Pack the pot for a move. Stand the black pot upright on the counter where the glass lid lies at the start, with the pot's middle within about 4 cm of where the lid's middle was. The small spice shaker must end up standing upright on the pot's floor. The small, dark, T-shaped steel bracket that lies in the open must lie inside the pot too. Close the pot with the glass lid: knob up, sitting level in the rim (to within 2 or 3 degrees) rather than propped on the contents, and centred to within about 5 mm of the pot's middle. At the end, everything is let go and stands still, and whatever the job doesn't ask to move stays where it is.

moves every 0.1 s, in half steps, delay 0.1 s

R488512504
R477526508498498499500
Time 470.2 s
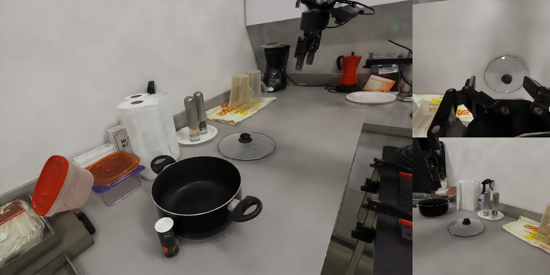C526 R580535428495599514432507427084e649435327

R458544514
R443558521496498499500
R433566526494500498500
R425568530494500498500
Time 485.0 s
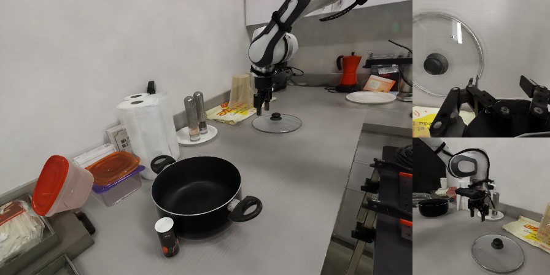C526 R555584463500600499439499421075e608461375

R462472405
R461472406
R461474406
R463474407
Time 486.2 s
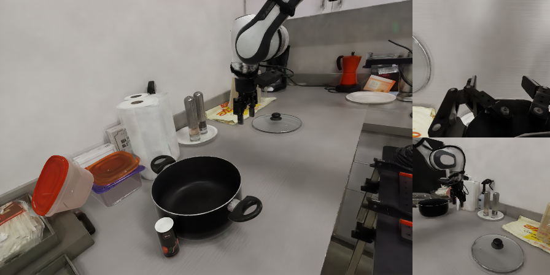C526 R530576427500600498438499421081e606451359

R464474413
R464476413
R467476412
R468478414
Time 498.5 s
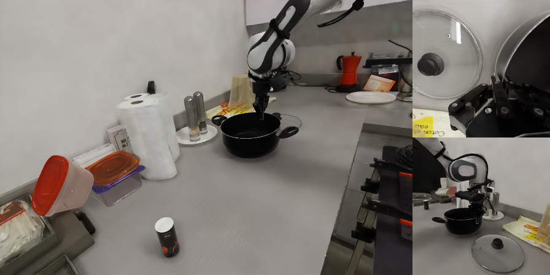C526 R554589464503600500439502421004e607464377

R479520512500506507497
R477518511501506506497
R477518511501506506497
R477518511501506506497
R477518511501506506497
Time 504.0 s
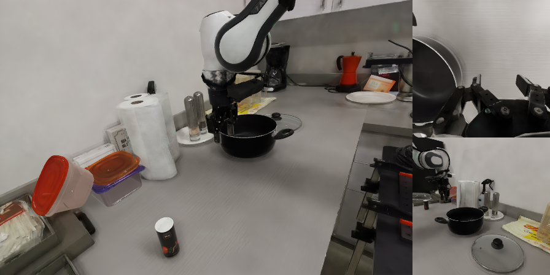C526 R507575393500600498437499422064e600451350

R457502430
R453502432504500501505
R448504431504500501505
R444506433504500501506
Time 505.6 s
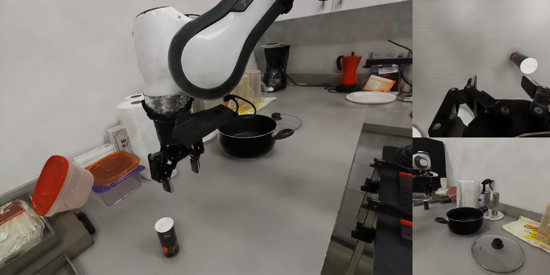C526 R479576344499600498437498422079e587458337

R462508463
R466506471
R470506474
R471504475
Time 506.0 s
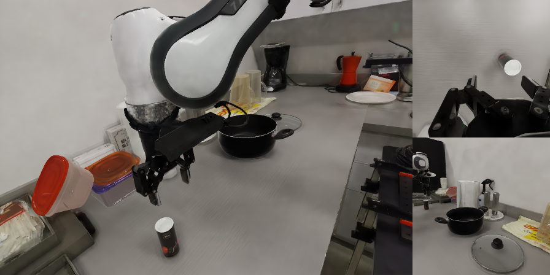C526 R474577337499600498437498422079e583462335

R478504482
R480504486504500498505
R484504488504500498505
R485504490
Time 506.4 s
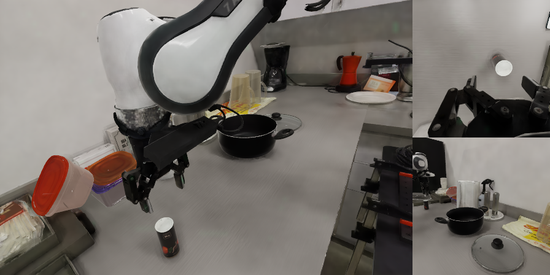C526 R471577333499600498437498422082e581464334

R485504490
R486504488
R487504491
R491504496
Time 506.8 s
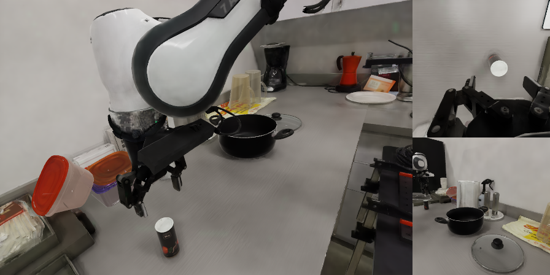C526 R469577330499600498437498422084e580465333

R493504500
R495502504
R497502505
R497502505
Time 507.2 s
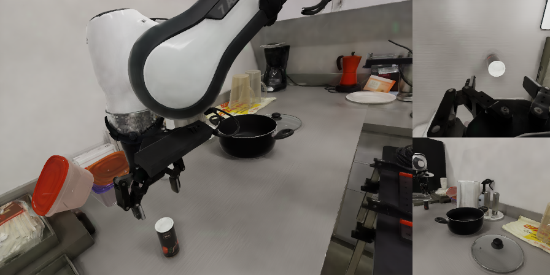C526 R468577329499600498437498422084e580465333

R497502505
R496502502
R497502500
hold
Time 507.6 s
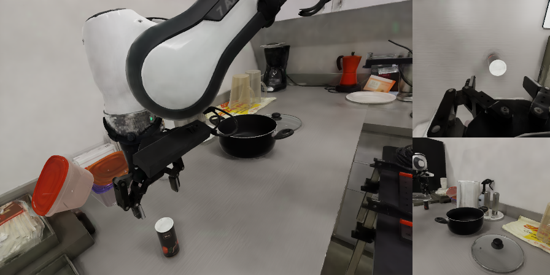C526 R468577330500600500437500422084e579466333

hold
hold
hold
hold
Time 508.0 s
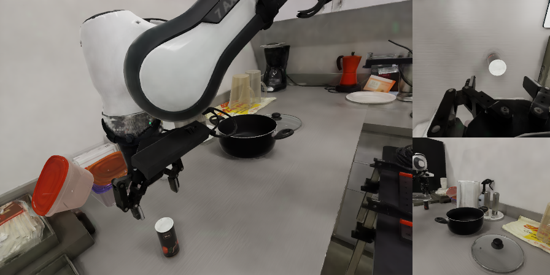C526 R468578330500600500437500422084e578467332

R501518498
R501534496
R499556494500500500494
R497568493502500501494
R492554494500500503495
R488550496
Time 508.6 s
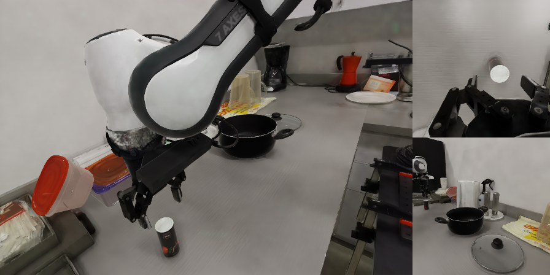C526 R470586329503600500437502422078e576470332

R487542498
R486538500500500507500
R487530501501500506500
R487528501501500506495
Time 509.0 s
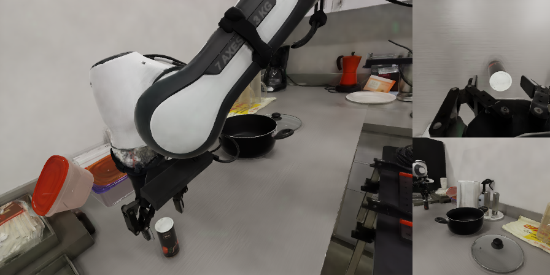C526 R469591328503600500437501422077e574473332

R487524501501500506495
R487522501501500506500
R489522502501500506500
R489520502501500506500
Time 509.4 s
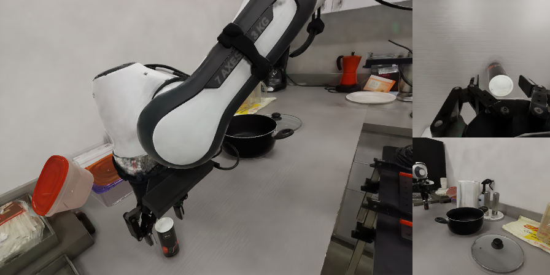C526 R469594328503600500437501422072e573474332

R488520504503500507500
R488516504503500507500
R488514504501500506500
R489508505501500506500
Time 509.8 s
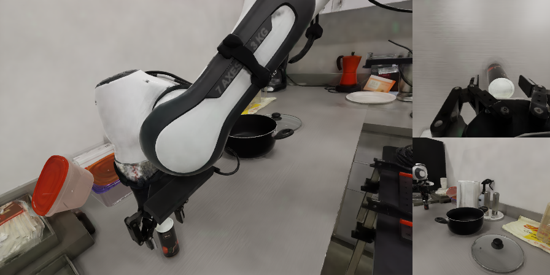C526 R469597327503600500438501422072e573475332

R489506505501500506500
R491504506501500506500
R491502506501500506500
R494504505501500506460
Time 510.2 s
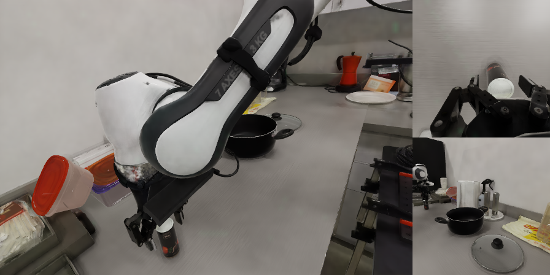C526 R468597328502600500437501422072e572476332

R498504503500500503460
R502502501502500501460
R504502498500500500460
R504500498500500500460
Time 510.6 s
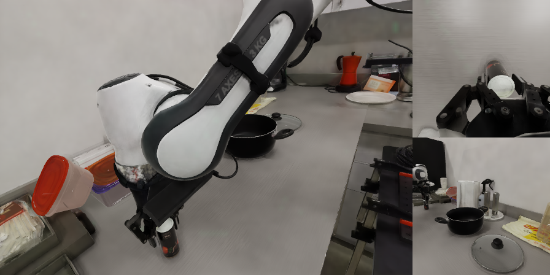C526 R467598328500600500437500422045e572476332

R504498498500500500460
R506498499500500500460
R506498499500500500460
R506498499
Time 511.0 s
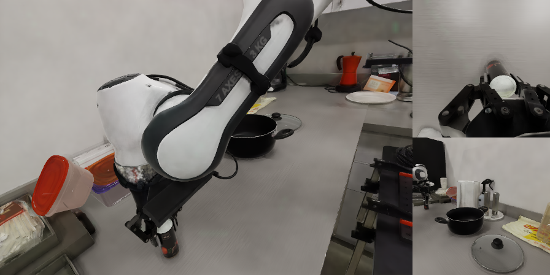C526 R467598328500600501438500422041e572476332

R506498499
R506498499
R506498499
R506498499
R504498501
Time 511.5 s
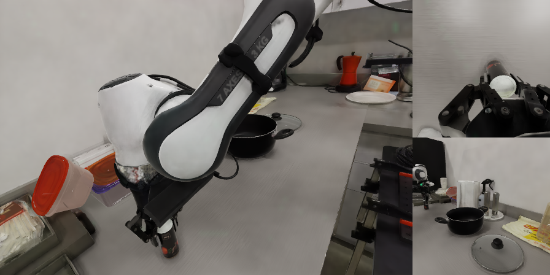C526 R467598328499600501438500422041e572476332

R503498500
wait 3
R502480501
R500460503
R505434511
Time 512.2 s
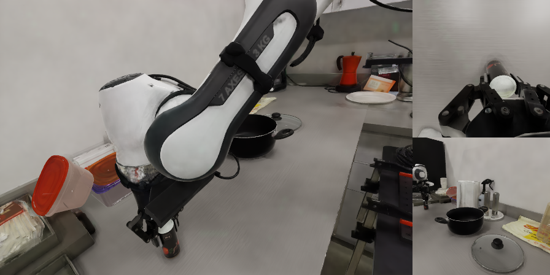C526 R468597328499600501438500422041e573475332

R509414521
R523414541
R533422558
R542440572
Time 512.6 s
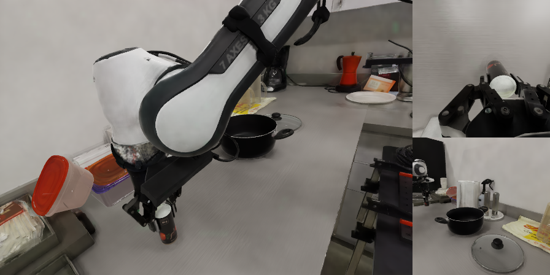C526 R469586332499600502436501423041e577469333

R546454580495498497490
R548462581495496497490
R546464580494494498490
R546464577494494498490
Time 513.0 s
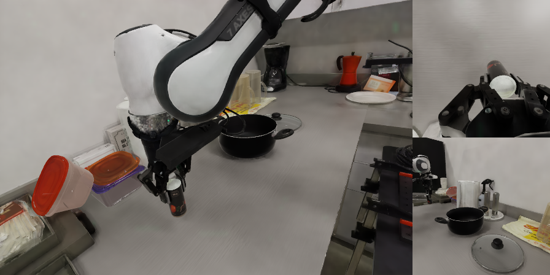C526 R474581344499600503435502424041e581464336

R543462575496494499490
R541462573496494499490
R541460573494492501490
R539460572494492501490
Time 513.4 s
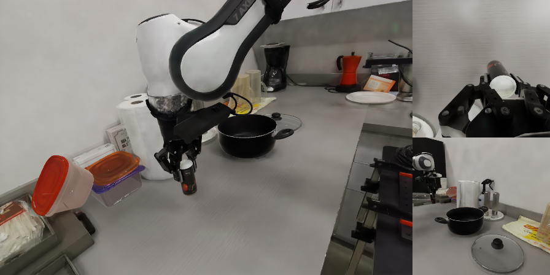C526 R480577357500600503435502424041e586459340

R540460575494492501490
R538462574494494501490
R538462574496494499490
R538462574496494499490
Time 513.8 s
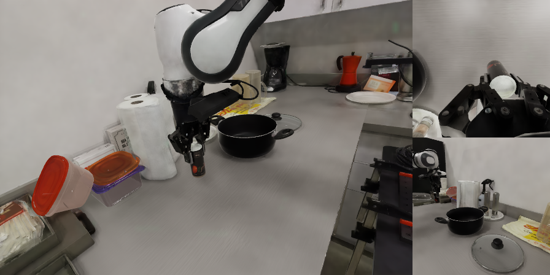C526 R487573370500600502435502424041e591456343

R537462573496492499490
R536462574494492501490
R536464574494492501490
R537466575494494501490
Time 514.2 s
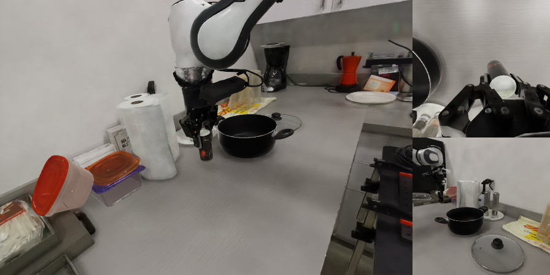C526 R493568384500600502435502424041e596453346

R536470577494494501490
R536472577494492501490
R536474577496492499490
R533478578496492499490
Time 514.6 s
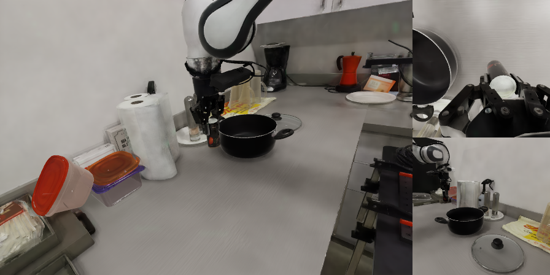C526 R499566395500600502435502424041e599452349

R533480578494492501490
R530484578494492501490
R530484582494492501490
R527486583496494502490
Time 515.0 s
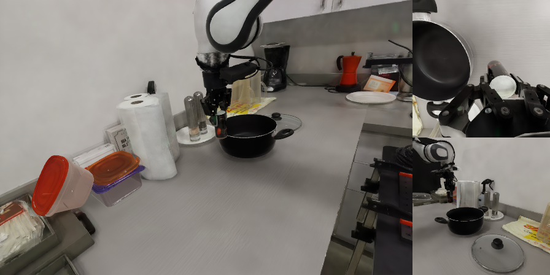C526 R506564407501600502435502424041e601451352

R524488583496494502490
R523490585496492502490
R519492587496492502490
R518494589494492501490
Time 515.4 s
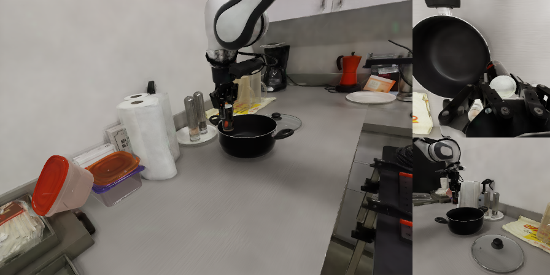C526 R514564421501600503435502424041e603451356

R516498592494492501490
R514500594494492501490
R511502591496492502490
R502502570496492502490
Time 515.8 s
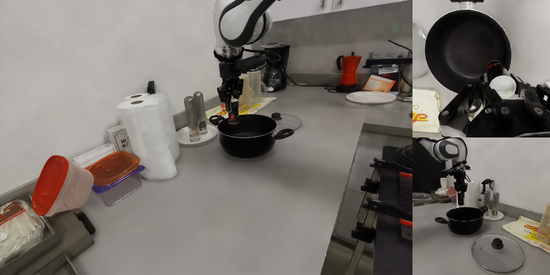C526 R520563432501600502435502424041e604452359

R497502559496492502490
R495502553494492501490
R494500550494492501490
R492500549495494504490
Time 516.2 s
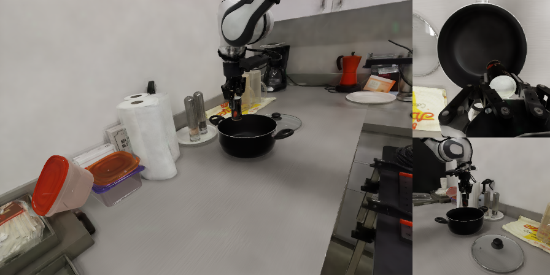C526 R524563441501600502435503424041e604454362

R490500542495494504490
R489502536496492502490
R488500531496492502490
R486500530496492502490
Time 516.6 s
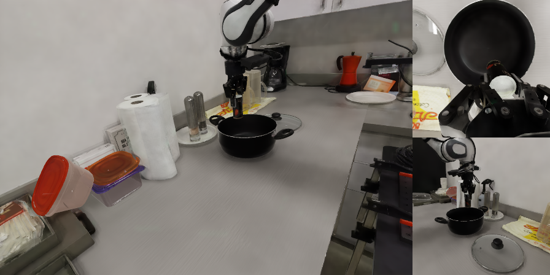C526 R525564445501600502435502424041e604456364

R488500531496492502490
R490500532496492502490
R488500531496494502490
R487500525496494502490
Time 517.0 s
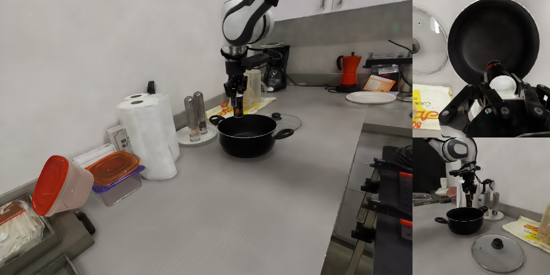C526 R526563447501600502435502424041e604456365

R483500520496494502490
R482500514496492502490
R482500514495492504490
R484500513495492504490
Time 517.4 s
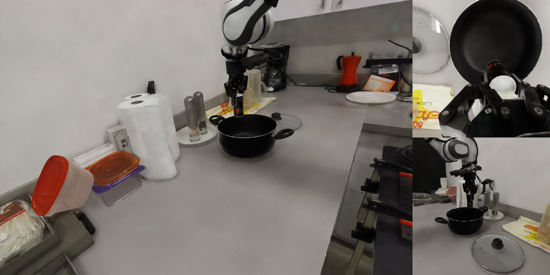C526 R526564448501600502435503424041e604457366

R482500514496492502490
R482500514496494502490
R485498511
R488498506
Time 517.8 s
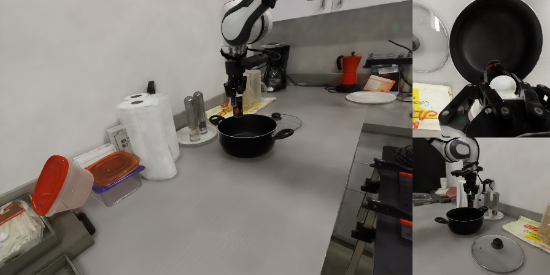C526 R525564449501600501437501422041e603458367

R493496503
R496496499
R500496497
R502498497
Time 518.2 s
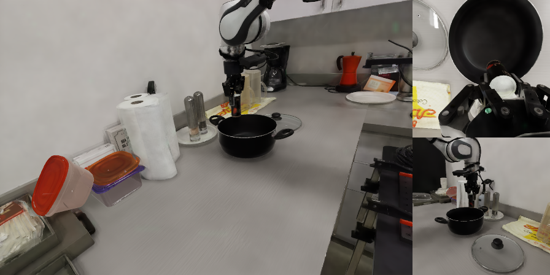C526 R524564450500600500438500422041e602459368

R502500497
R504500498
R504500498
R502500497
R502500497
R502500497
R502500497
R502516497
R502534497
R502558497
R499578502
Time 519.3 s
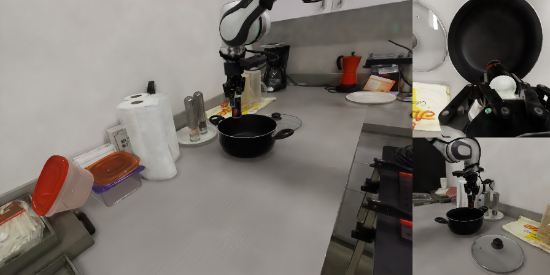C526 R525566449501600499438500422041e602460369

R497590505
R494596508
R493594507
R491584509
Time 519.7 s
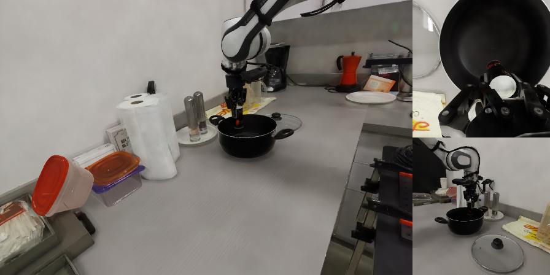C526 R526580448502600498438500422041e599464371

R491564509
R490552510505502503490
R490542510505502503490
R490536510504502505490
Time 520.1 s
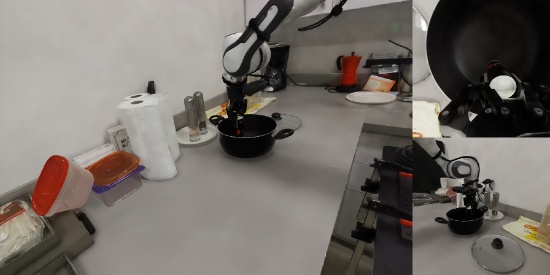C526 R526589448502600498438500422041e597468373

R491534509504502505490
R491524509
R491522509
R490520507
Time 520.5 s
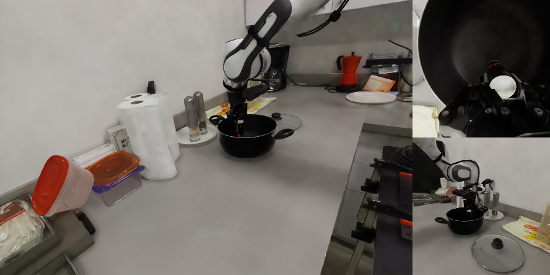C526 R526592448502600498437500422041e596469374

R490522507
R490518507
R490518507
R491516509
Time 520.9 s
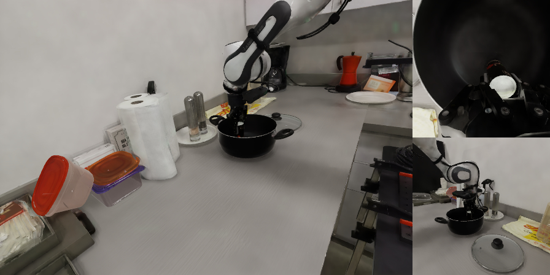C526 R526594448501600498437500422041e596470374

R491514509
R491512509
R491510509
R489508509
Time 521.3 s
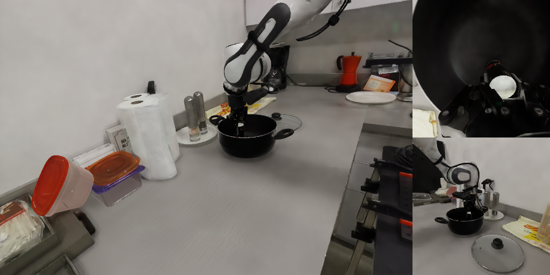C526 R526596448501600498437500422041e596471375

R489508509
R493506507
R495504504
R498502503
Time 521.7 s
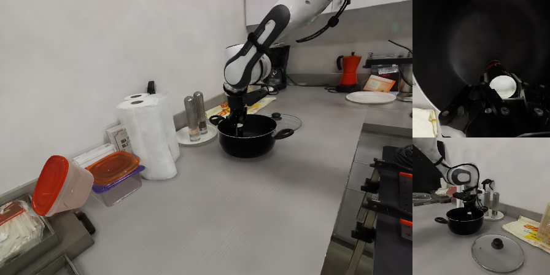C526 R525596449500600500437500422041e595471375

hold
hold
hold
R500500500501500498527
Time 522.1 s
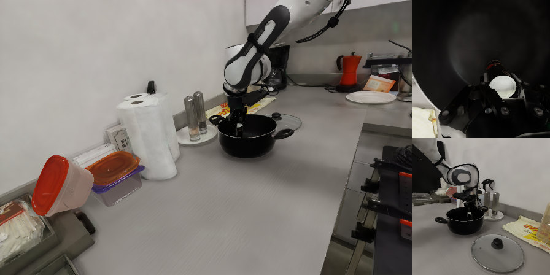C526 R525597449500600500437500422041e595471375

R500502500501500498527
R500502500501500498527
R500502500501500498519
R500500500501500498510
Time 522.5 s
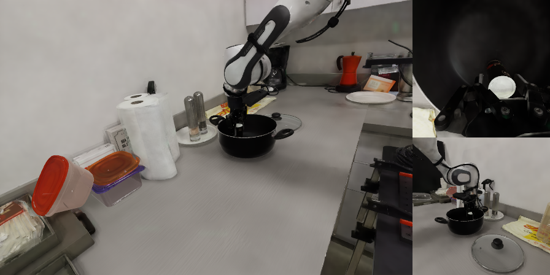C526 R525597449500600500437500422061e595471375

hold
R500480500
R499462502
R500434500
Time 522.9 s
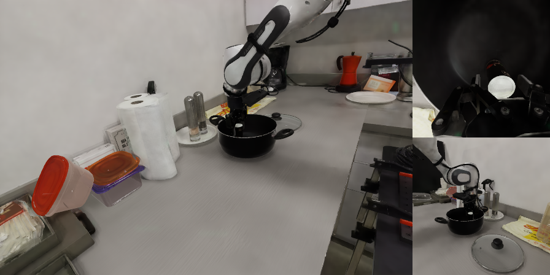C526 R524596450499600500437500422067e596471374

R505410496
R511392491
R515384486
R515398462496498495500
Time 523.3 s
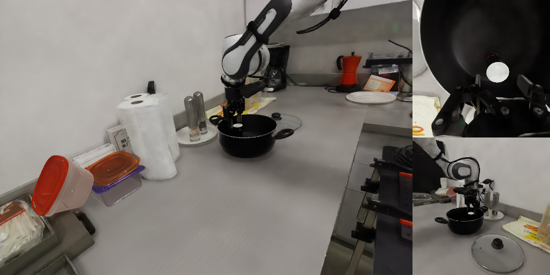C526 R522586451498600502437500422067e597468373

R514416439496494495500
R514448412497492493500
R517472394497490493500
R521486385497490493506
